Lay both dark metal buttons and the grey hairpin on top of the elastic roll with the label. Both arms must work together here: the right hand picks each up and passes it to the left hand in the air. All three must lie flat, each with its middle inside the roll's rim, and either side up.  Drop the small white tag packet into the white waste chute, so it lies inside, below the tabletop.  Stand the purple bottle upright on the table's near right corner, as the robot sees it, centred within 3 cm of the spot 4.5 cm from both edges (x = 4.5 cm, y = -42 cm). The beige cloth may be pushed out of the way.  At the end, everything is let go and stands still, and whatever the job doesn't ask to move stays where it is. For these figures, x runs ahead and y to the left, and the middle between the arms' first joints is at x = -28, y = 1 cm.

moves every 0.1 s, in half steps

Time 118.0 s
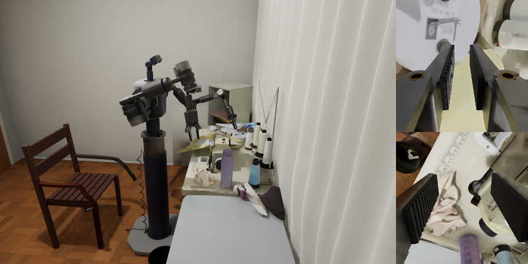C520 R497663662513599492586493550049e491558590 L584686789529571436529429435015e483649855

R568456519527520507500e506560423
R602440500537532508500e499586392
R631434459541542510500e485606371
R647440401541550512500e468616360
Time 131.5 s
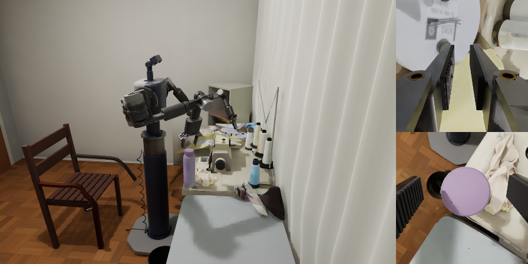C520 R487647595481593533587500549073e439583521 L584686789529571436529429435015e483649855

hold
hold
hold
hold
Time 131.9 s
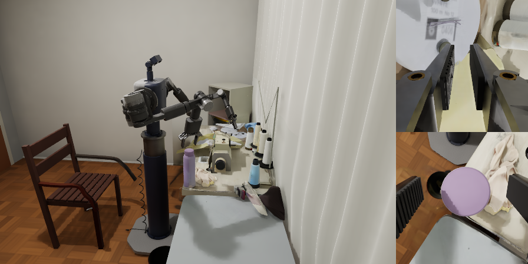C520 R487647595481593533587500549073e439583522 L584686789529571436529429435015e483649855

done
